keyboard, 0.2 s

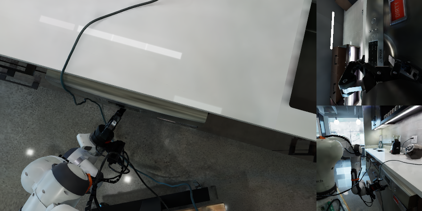R -131 1201 156, 58 -51 63, 16 83 53, 88. Camera 1074, 0 99 15, 100 0 0

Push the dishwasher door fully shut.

> d2 r1 w7
